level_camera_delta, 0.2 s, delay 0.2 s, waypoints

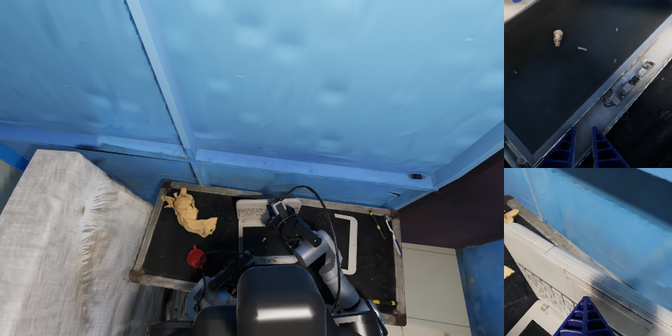R 64 1107 409, -52 47 71, 81 1 58, 0. L 0 1279 227, 51 68 53, 72 0 -70, 16. Camera 1299, 0 88 47, 100 0 0

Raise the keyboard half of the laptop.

R518501480500501500500 L498495500499500501499
